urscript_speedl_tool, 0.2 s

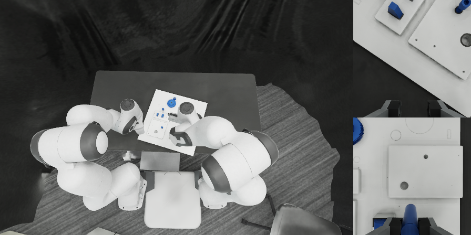R 35 1063 301, 0 100 1, 96 0 -29, 16. L -255 1104 333, 0 100 0, 30 0 -95, 26. Camera 1177, -1 95 31, 100 1 0

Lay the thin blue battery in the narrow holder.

speedl(in_tool([-0.118, -0.243, 0.010, 0.00, 0.00, 0.00]), a=5) # right
rq_move(255) # right
speedl(in_tool([-0.206, -0.139, 0.014, -0.02, 0.00, 0.91]), a=5) # left
rq_move(169) # left
